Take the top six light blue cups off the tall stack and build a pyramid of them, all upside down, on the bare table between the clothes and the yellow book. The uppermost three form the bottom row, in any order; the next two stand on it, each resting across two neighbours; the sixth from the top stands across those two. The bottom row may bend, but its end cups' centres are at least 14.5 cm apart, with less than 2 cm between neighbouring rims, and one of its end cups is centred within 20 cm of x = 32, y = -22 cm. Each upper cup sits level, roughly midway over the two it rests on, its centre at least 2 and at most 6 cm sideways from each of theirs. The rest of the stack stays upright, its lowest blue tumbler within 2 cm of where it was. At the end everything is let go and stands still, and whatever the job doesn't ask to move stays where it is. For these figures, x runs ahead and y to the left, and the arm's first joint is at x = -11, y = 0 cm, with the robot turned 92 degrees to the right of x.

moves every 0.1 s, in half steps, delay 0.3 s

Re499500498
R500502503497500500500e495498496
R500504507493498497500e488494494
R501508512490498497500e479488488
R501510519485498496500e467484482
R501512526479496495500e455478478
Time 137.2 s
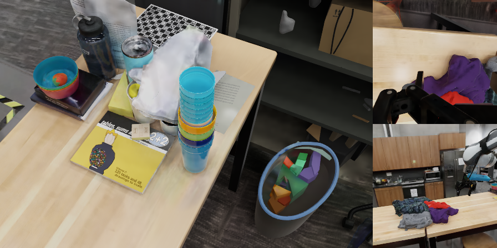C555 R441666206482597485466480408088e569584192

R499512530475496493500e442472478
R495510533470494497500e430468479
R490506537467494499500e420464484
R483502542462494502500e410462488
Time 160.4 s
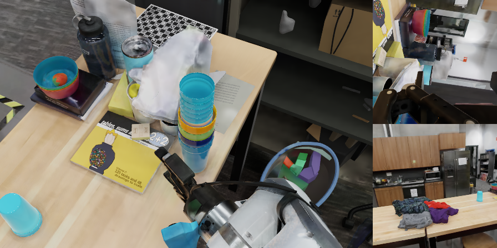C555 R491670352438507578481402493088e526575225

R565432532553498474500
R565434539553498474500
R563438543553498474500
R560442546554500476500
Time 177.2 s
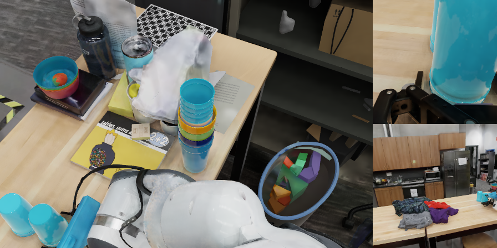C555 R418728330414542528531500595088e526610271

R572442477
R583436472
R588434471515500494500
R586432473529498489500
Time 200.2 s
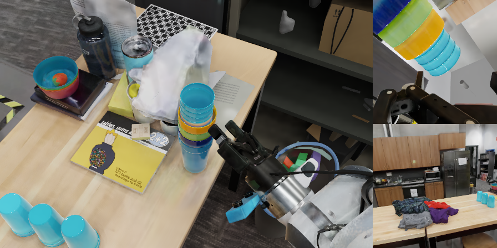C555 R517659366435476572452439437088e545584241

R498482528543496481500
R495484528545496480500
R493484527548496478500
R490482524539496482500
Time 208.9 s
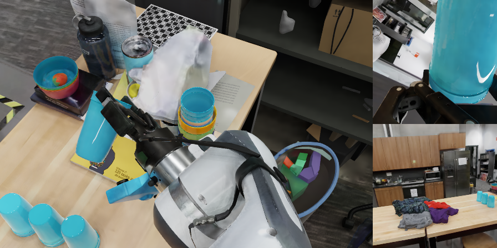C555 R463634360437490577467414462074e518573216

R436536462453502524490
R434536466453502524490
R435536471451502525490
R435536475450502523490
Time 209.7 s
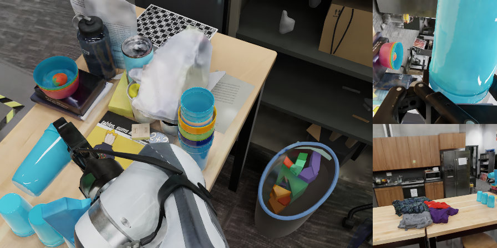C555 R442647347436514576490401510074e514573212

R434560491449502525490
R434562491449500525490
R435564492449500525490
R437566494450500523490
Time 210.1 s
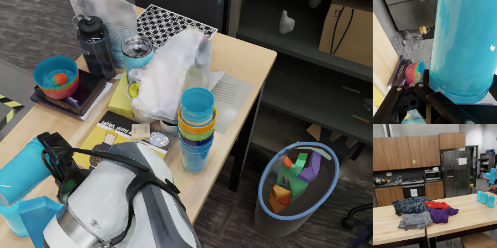C555 R432656341434526570504407538074e514574217

R437568494450498523490
R439572494450498523490
R440574496450498523490
R444578498450498523490
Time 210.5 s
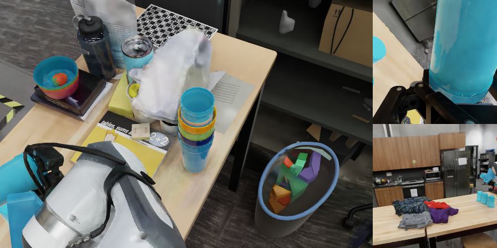C555 R423665337430534563516421560074e514576225

R447580499450498523490
R454580501449498525490
R459578505449498525490
R468570511449498525490
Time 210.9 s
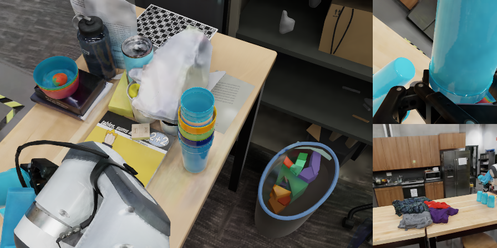C555 R416675334426539555523438575074e514579234

R475562513450498526490e527552589
R479552515450500526490e532552583
R483546514450500526490
R484536512451500528490
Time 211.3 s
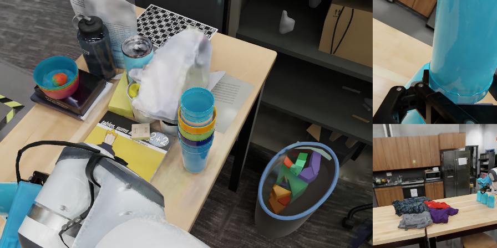C555 R411687332421543544528463588074e516585245

R488530514451500528490
R491524514466500522490
R491520514479500515490
R489516513490500510490
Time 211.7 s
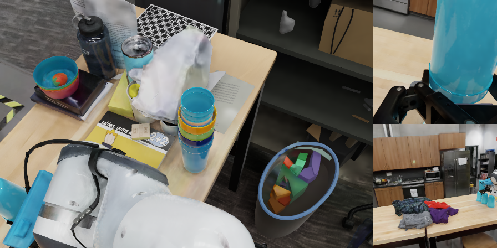C555 R410694332416544533532490594074e520591254

R490512510496498508490
R490504510499498506490
R491504511
R493506510
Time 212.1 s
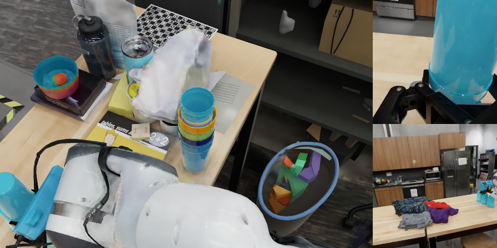C555 R410699332415543530533501594074e523595259

R493506510
R493508510504496502490
R494508512505496504490
R494506512505496504490
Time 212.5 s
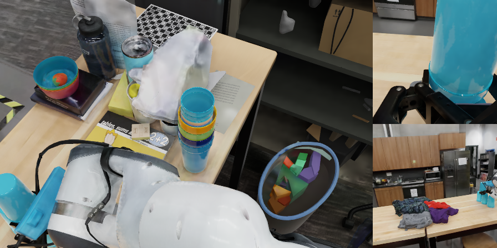C555 R410700332414543530534502594074e524596261

R494504512505496504490
R494502512504496502490
R494502512506496501490
R495502511506496501490
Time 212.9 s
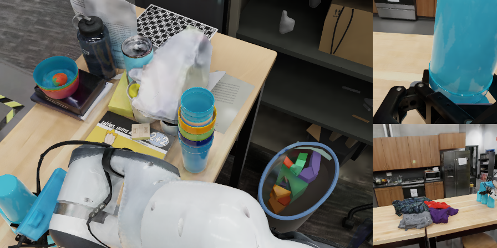C555 R410700332414542529533502594074e524597261

R494502509506496501490
R494500509
R495500506
R498500504
hold
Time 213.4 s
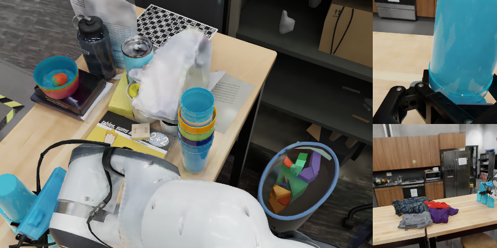C555 R409701333414542529532501595074e524598262

hold
hold
hold
hold
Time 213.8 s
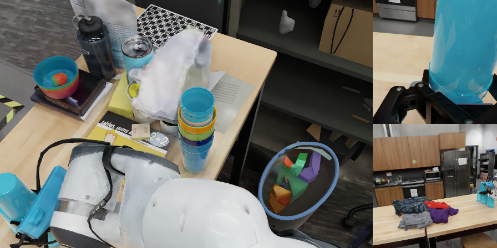C555 R409701334414541529532500595074e524598263

R500500497500500500514
R500500497500500500514
R500500497500500500514
R500498497500500500507
R505488497
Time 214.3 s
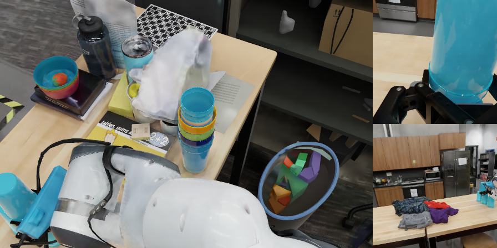C555 R409701334414541529532500595080e524598263

R508480494
R531466488
R550452481
R573444472
R589444463
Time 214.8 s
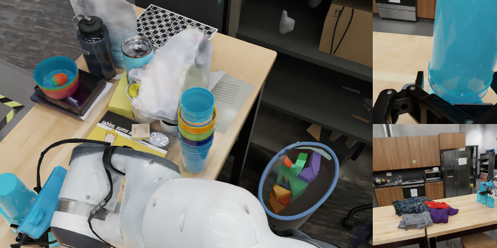C555 R409700334414541529532500595088e525597261

R599450463511502492500
R602456464527502483500
R602460471539500475500
R602462478546502472500
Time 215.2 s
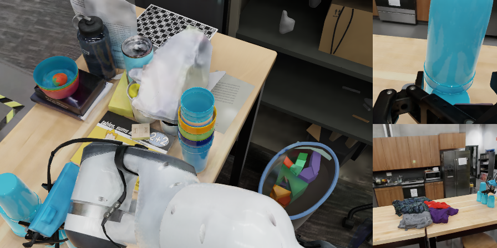C555 R420693333413539531532496595088e528590253

R605462489551504471500
R605462496552504470500
R606464500552504470500
R607466505553504472500
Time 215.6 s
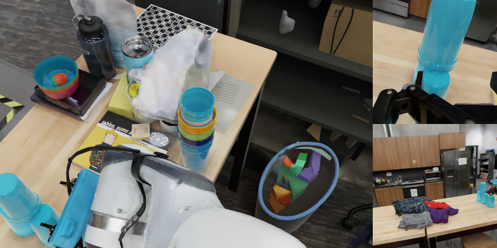C555 R432688332417541538529475592088e527582242

R607468509555506470500
R608470513555506470500
R607470515553506472500
R603470517553506472500
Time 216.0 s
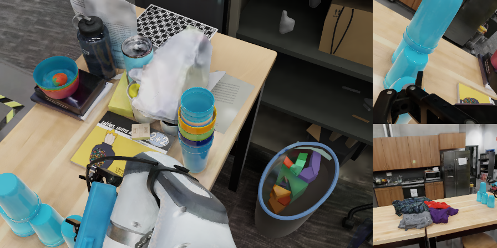C555 R445684334422540548524448582088e521576229

R603470520553506472500
R601470521553504472500
R601472524555504473500
R602472525553506474500
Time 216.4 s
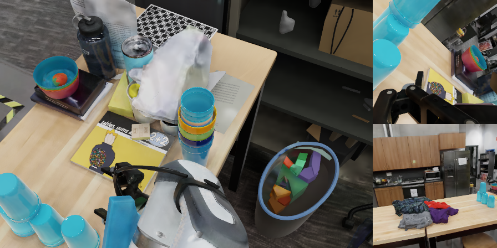C555 R458679338428535559516425564088e517574221

R600474526553506474500
R599476528553506474500
R595476530553506474500
R595476533553506474500
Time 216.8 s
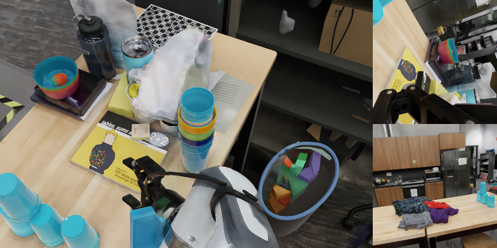C555 R473674343432525569504408538088e517574218

R593478534553506474500
R591480538553506474500
R589484542551504475500
R589484545551504475500
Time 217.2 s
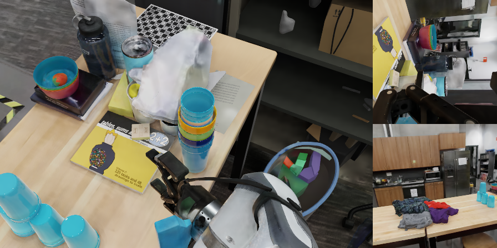C555 R485670347435516574493401515088e519574219

R585484550551502475500
R584484555551500475500
R578486557551500475500
R574486558551500475500
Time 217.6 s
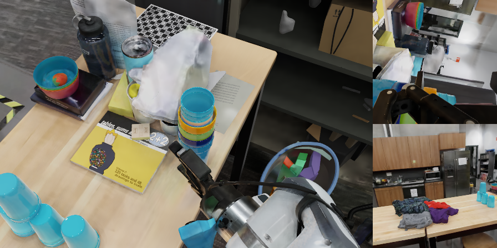C555 R497666352437504578480403488088e527575224

R564488555554500476500
R555490552554500476500
R545492549554500476500
R538494546554500476500
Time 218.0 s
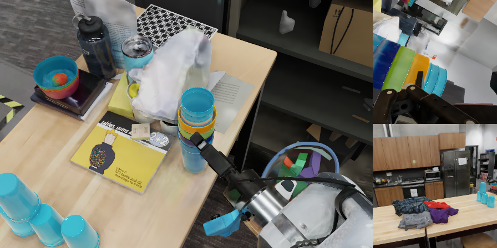C555 R508662359437492577467413464088e538578231

R530494542554500476500
R526496540554500476500e562554556
R520496538554500476500e554554555
R512498533553500474500
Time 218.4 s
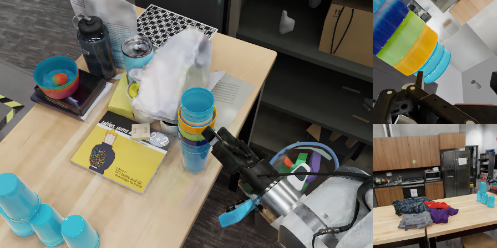C555 R514661364435480573457430443088e549584238

R506500533553498474500
R505498531553498474500
R506498525540498481500
R505498524542500482500
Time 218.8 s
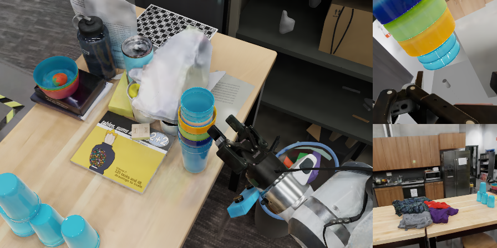C555 R516660368431469566449456426088e556591245

R502498523545500480500
R499496523551500475500
R499498523554498476500
R501498519540498484500
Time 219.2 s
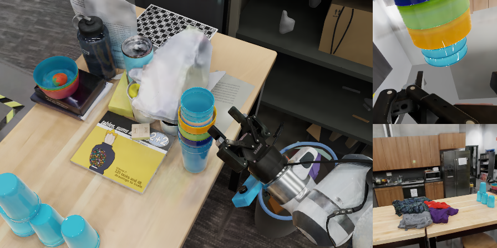C555 R517660370428464560446474420088e560596249

R503500515525500490500
R503498510514500495500
R502496506509500496500
R501494504508498497500
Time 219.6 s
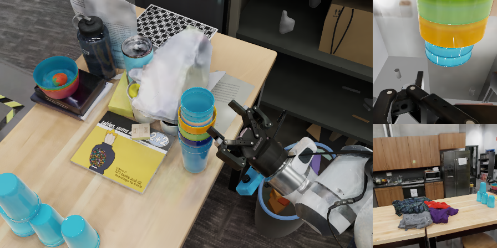C555 R517660372425460552444496417088e562601253

R500492503506498498500
R500494503
R501498502
hold
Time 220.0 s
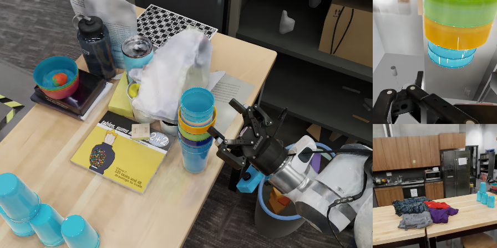C555 R517660373424459551445499417088e563602254

hold
hold
hold
hold
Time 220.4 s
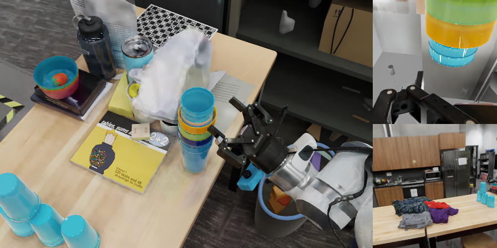C555 R517660373424459550445500417088e563603255

hold
R479494515
R459490529
R440490543
R431494555
R442498554496506501500
R459502546497508502500
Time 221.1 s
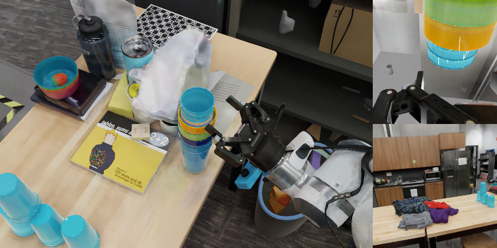C555 R513659374423459548447501415088e562603256

R483502534497508502500
R500502527497508502500e490502507
R506502523496508501500e492500503
R507502520496508501500
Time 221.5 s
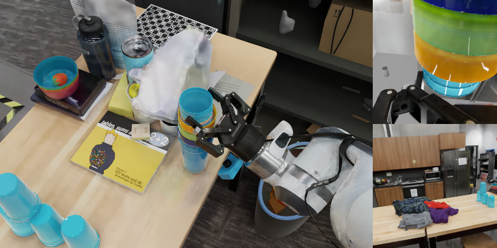C555 R504658379422459547448502415088e559605259

R504500516496508501500
R504500516496508501500
R502502513496506501500
R499502508
